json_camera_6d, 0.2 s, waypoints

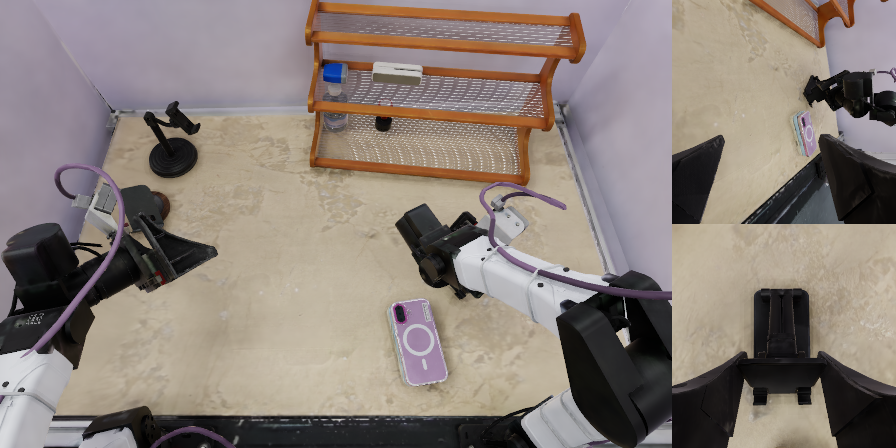R 264 69 793, 68 -13 72, 58 70 -42, 67. L -218 48 652, 65 -44 62, 59 -23 -78, 92. Camera 802, -2 -48 -88
{"right": {"position": [0.264, 0.069, 0.793], "rotation": [0.455, -0.700, -0.551, 0.577, 0.703, -0.417], "gripper": 0.067}, "left": {"position": [-0.218, 0.048, 0.652], "rotation": [-0.483, -0.869, -0.108, 0.585, -0.229, -0.778], "gripper": 0.092}}

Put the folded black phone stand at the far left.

{"right": {"position": [0.234, 0.037, 0.762], "rotation": [0.401, -0.743, -0.536, 0.676, 0.635, -0.374], "gripper": 0.042}, "left": {"position": [-0.218, 0.048, 0.652], "rotation": [-0.483, -0.869, -0.110, 0.586, -0.227, -0.778], "gripper": 0.092}}
